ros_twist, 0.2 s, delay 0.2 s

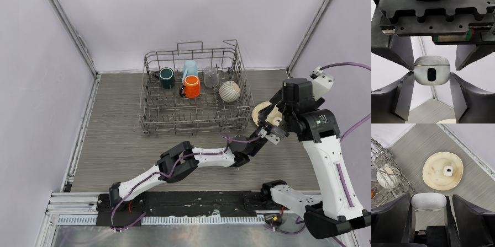R 260 -333 340, 75 -45 -48, -60 -77 -21, 69. L 256 -317 317, 50 -57 65, -58 -78 -24, 54. Camera -172 10 941, 51 2 -86, -1 -100 -3

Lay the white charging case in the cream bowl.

right_twist: {linear: {x: 0.000, y: -0.002, z: -0.001}, angular: {x: -0.01, y: -0.01, z: -0.02}}
right_gripper: {position: 0.064}
left_twist: {linear: {x: -0.001, y: 0.001, z: -0.001}, angular: {x: -0.02, y: -0.02, z: 0.03}}
left_gripper: {position: 0.043}
